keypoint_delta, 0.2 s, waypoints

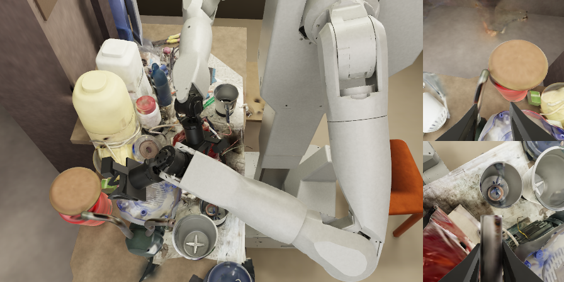R -36 927 519, 16 91 -38, -55 -24 -80, 24. L -262 797 360, -82 57 -9, -11 0 99, 36. Camera 1152, 0 84 54, 100 0 0

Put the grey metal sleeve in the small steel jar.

R512507477488494479517504516 L500500500500500505501500496
